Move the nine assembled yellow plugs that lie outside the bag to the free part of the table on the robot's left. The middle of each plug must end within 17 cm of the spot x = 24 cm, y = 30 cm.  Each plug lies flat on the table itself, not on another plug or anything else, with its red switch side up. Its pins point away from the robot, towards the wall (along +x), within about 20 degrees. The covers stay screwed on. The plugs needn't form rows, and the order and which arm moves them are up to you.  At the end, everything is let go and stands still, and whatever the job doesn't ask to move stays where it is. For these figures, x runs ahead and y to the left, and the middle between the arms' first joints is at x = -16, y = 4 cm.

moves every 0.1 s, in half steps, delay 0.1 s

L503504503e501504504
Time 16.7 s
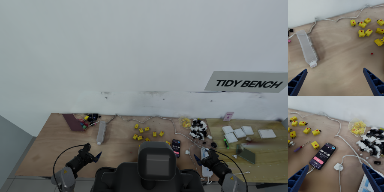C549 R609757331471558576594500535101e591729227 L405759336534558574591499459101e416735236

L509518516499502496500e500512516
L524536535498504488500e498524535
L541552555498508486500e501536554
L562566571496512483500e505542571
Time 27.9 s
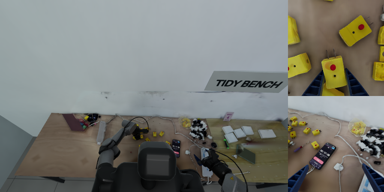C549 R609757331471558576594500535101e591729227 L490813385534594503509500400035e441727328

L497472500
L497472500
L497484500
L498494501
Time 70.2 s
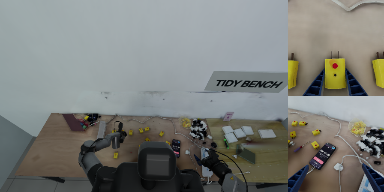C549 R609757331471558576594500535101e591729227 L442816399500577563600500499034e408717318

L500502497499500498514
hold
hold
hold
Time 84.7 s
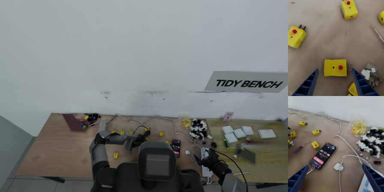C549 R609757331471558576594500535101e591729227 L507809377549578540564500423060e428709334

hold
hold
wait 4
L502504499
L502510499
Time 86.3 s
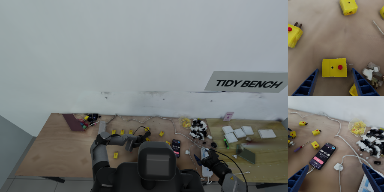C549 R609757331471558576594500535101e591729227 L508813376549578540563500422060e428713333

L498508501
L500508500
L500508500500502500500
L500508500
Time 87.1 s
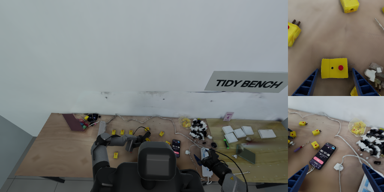C549 R609757331471558576594500535101e591729227 L508816376549577540563500422060e429715332

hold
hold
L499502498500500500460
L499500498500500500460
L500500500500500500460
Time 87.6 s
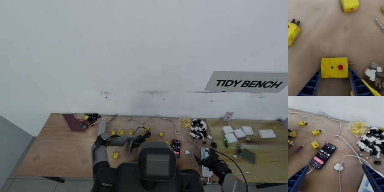C549 R609757331471558576594500535101e591729227 L508816376549578540563500422046e429715332

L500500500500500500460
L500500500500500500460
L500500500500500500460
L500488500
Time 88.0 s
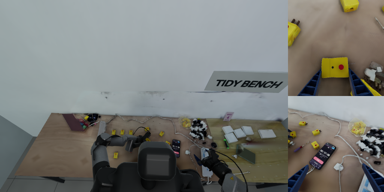C549 R609757331471558576594500535101e591729227 L508816376549578540563500422046e428715332

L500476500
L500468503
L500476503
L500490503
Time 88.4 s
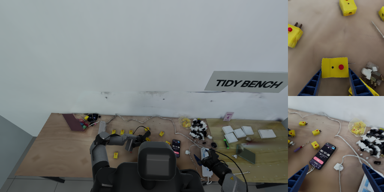C549 R609757331471558576594500535101e591729227 L508811376549578540563500422046e428712332

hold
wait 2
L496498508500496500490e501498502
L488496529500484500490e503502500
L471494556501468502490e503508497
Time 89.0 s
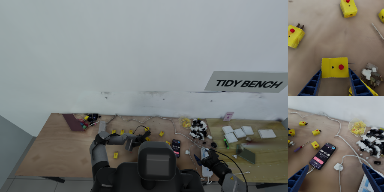C549 R609757331471558576594500535101e591729227 L507811377548578541565500424046e427712333

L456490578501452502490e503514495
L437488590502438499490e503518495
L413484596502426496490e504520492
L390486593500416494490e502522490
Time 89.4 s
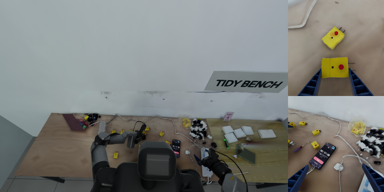C549 R609757331471558576594500535101e591729227 L493808397525577558592500461046e428715332

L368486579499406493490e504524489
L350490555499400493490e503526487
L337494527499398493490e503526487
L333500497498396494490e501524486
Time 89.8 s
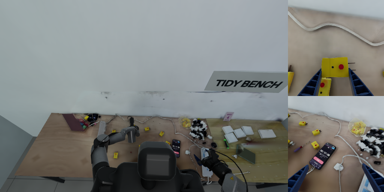C549 R609757331471558576594500535101e591729227 L466806409489577563597496523046e428719330

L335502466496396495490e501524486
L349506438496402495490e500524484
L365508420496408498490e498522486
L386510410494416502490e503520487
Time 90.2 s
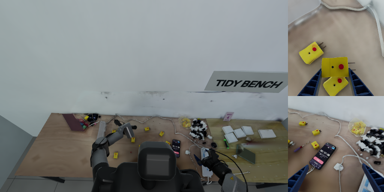C549 R609757331471558576594500535101e591729227 L433806400452579538556494583046e428723327

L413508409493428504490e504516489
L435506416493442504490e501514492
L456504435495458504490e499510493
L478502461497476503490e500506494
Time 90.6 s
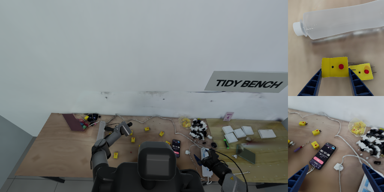C549 R609757331471558576594500535101e591729227 L415807383438578508511499599046e428726325

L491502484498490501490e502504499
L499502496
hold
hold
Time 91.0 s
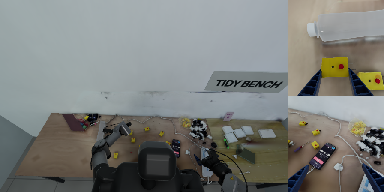C549 R609757331471558576594500535101e591729227 L413807380437577502503500600046e428727324

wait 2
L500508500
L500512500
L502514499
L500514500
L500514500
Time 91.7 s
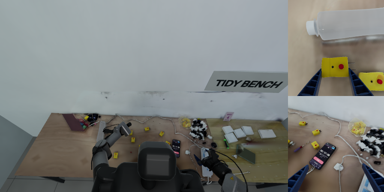C549 R609757331471558576594500535101e591729227 L413810380437577502503500600046e430727324

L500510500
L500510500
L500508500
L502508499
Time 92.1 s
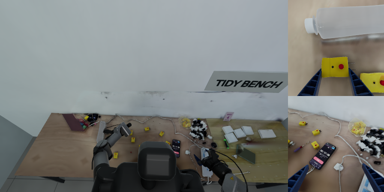C549 R609757331471558576594500535101e591729227 L413811380437577502503500600046e431728324

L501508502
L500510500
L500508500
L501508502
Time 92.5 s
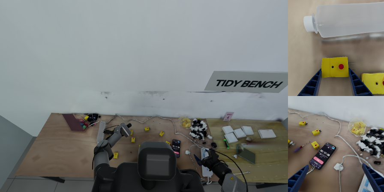C549 R609757331471558576594500535101e591729227 L413813379437577502503500600046e432729324

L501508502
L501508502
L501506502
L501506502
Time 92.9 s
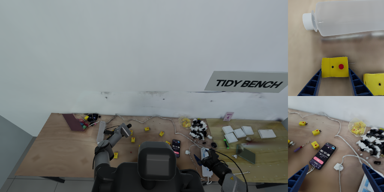C549 R609757331471558576594500535101e591729227 L413815379437577502503500600046e433729324

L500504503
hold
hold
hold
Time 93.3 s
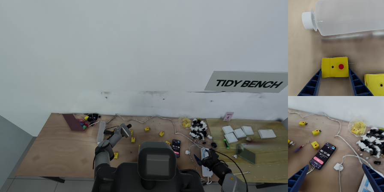C549 R609757331471558576594500535101e591729227 L413815379437577502503500600046e434729324

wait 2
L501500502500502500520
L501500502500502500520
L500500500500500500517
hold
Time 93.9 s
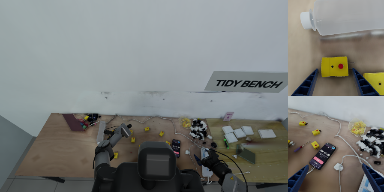C549 R609757331471558576594500535101e591729227 L413815379437577502504500600063e434729324

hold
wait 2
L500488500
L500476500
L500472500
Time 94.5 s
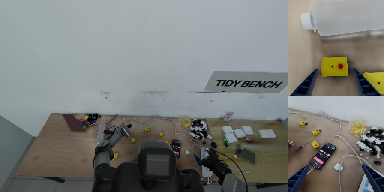C549 R609757331471558576594500535101e591729227 L413814380437577502504500600063e433729324

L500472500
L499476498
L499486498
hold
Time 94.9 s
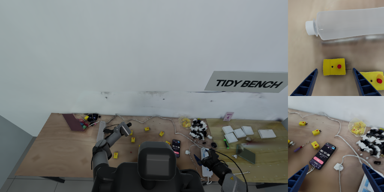C549 R609757331471558576594500535101e591729227 L413808380437577503504500600063e429727324

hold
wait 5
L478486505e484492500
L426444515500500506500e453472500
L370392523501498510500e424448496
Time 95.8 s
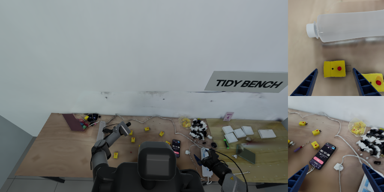C549 R609757331471558576594500535101e591729227 L410806380436577502504501600063e426725324

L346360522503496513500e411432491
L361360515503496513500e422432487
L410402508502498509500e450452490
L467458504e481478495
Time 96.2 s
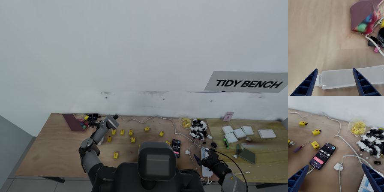C549 R609757331471558576594500535101e591729227 L382781383430571501502500600063e411714322

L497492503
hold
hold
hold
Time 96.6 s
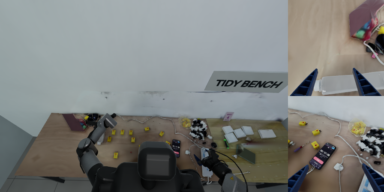C549 R609757331471558576594500535101e591730227 L380778383430571501501500600063e409712322

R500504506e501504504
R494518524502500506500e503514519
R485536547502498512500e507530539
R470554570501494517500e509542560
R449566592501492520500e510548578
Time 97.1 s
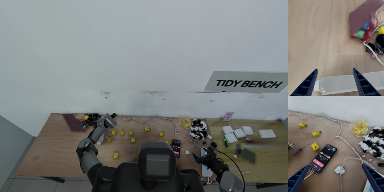C549 R607762337468556576593505536101e592733233 L380778383430571501502500600063e409712322

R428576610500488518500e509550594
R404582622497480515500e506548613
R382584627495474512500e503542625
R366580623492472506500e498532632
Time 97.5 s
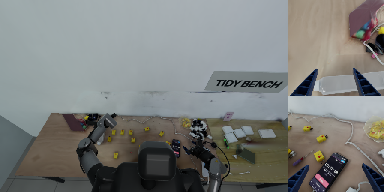C549 R589782362452554570587518546101e593743255 L380778383430571501502500600063e409712322

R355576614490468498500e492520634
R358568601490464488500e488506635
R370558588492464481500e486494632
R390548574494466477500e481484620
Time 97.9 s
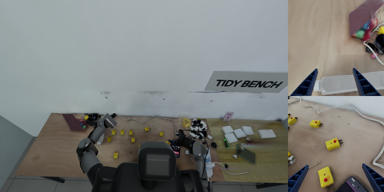C549 R561798382442562552575516564101e591745280 L380778383430571501502500600063e409712322

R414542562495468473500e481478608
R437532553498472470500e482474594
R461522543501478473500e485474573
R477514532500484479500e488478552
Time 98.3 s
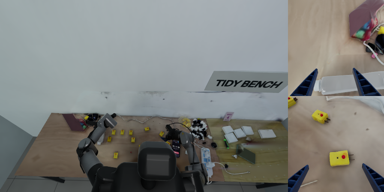C549 R549805391446574541565506576101e588742297 L380778383430571501502500600063e409712322

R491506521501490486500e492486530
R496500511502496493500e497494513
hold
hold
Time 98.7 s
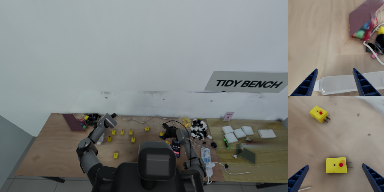C549 R547807395450578538561500580101e586739304 L380778383430571501502500600063e409712322

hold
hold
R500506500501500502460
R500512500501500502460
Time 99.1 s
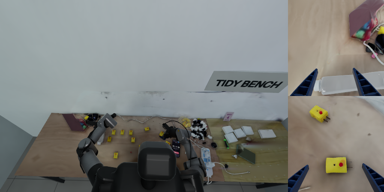C549 R547807395450578539560499580088e586739304 L380778383430571501502500600063e409712322

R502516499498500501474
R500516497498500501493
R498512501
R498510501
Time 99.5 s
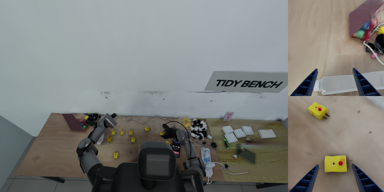C549 R547810395450578538560500580062e585740304 L380778383430571501502500600063e409712322

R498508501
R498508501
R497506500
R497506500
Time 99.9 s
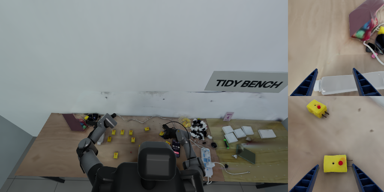C549 R547811395450578538560500580062e585740305 L380778383430571501502500600063e409712322

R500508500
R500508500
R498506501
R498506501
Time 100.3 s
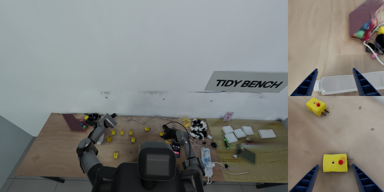C549 R548813395450578538560500580062e584740305 L380778383430571501502500600063e409712322

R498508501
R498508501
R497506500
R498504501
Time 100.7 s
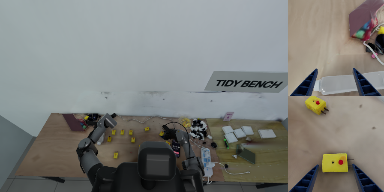C549 R548815395450578538560500580062e583740305 L380778383430571501502500600063e409712322

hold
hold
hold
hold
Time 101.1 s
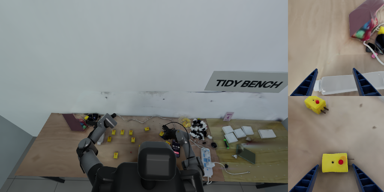C549 R547815395450578538560500580062e583740306 L380778383430571501502500600063e409712322

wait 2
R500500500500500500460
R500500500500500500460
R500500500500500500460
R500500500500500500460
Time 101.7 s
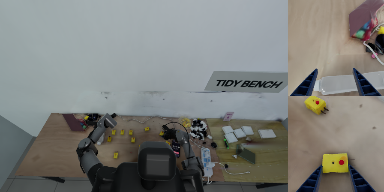C549 R547815395450577538560500580045e583740306 L380778383430571501502500600063e409712322

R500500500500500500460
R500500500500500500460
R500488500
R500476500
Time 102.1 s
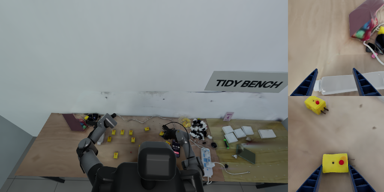C549 R547814395449577538560500580045e583740305 L380778383430571501502500600063e409712322

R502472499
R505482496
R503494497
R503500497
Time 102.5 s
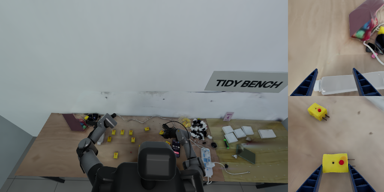C549 R547810395449577538560500580045e585740305 L380778383430571501502500600063e409712322

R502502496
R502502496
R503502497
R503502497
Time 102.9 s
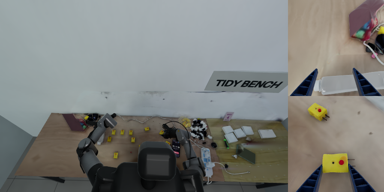C549 R547810395449577538560500580045e582740305 L380778383430571501502500600063e409712322

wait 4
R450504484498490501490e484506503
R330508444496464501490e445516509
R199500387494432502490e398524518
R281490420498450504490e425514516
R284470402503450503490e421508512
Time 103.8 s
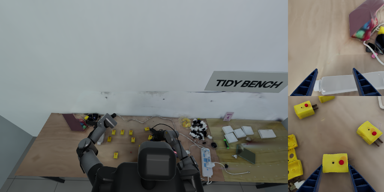C549 R506810379439577518532504595045e571743306 L380778383430571501502500600063e409712322

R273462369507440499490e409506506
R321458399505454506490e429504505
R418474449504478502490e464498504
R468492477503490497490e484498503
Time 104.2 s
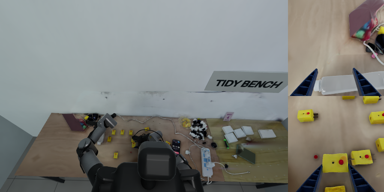C549 R477805362437578503505501600045e559744307 L380778383430571501502500600063e409712322

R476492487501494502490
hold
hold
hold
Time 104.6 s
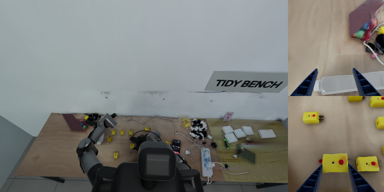C549 R473804359437577501503500600045e558744307 L380778383430571501502500600063e409712322

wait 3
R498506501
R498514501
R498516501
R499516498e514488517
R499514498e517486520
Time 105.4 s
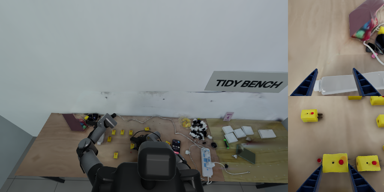C549 R473807360436577502503500600045e558744308 L380778383430571501502500600063e409712322

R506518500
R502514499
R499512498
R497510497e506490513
